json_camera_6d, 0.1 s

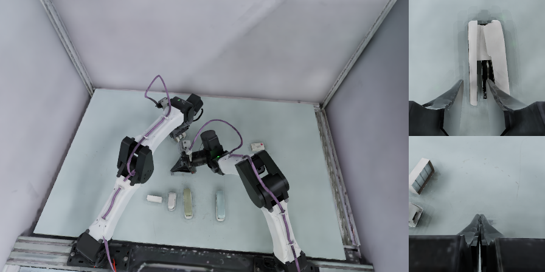R -122 132 976, -97 26 6, -19 -83 53, 0. L -132 -13 1073, -45 13 89, 71 -55 44, 26. Camera 938, 2 -54 -84
{"right": {"position": [-0.122, 0.132, 0.976], "rotation": [-0.181, -0.496, -0.849, -0.188, -0.830, 0.525], "gripper": 0.000}, "left": {"position": [-0.132, -0.013, 1.073], "rotation": [-0.544, -0.824, -0.157, 0.710, -0.552, 0.437], "gripper": 0.026}}

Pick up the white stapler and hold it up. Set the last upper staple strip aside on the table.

{"right": {"position": [-0.121, 0.130, 0.976], "rotation": [-0.177, -0.493, -0.852, -0.187, -0.833, 0.521], "gripper": 0.000}, "left": {"position": [-0.133, -0.011, 1.072], "rotation": [-0.539, -0.829, -0.149, 0.710, -0.542, 0.450], "gripper": 0.027}}
